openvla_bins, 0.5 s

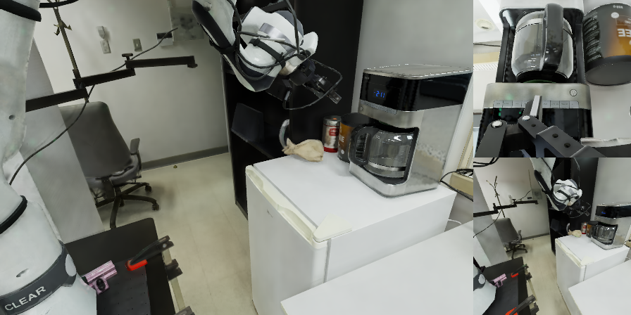R 286 -181 766, 77 49 41, -22 -40 89, 84. Camera 475, -7 -90 -42

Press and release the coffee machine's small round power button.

128 127 127 128 128 128 254
